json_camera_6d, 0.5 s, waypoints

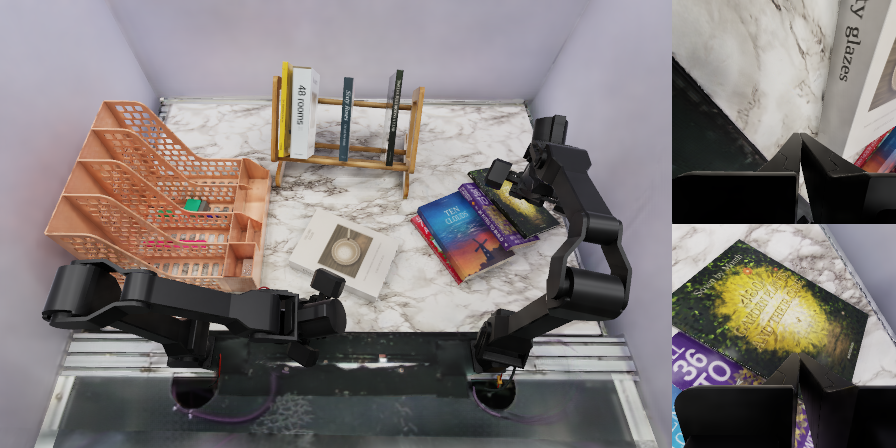R 434 -65 882, 27 17 95, 85 42 -32, 0. L -8 188 814, 44 8 90, 34 -94 -9, 0. Camera 853, 1 -50 -87
{"right": {"position": [0.434, -0.065, 0.882], "rotation": [0.448, -0.894, 0.028, 0.851, 0.417, -0.318], "gripper": 0.000}, "left": {"position": [-0.008, 0.188, 0.814], "rotation": [-0.833, -0.340, 0.436, 0.337, -0.938, -0.086], "gripper": 0.000}}

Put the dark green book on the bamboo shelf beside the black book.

{"right": {"position": [0.525, 0.016, 0.903], "rotation": [0.577, -0.810, 0.103, 0.759, 0.486, -0.432], "gripper": 0.000}, "left": {"position": [-0.008, 0.188, 0.814], "rotation": [-0.834, -0.339, 0.436, 0.337, -0.938, -0.083], "gripper": 0.000}}
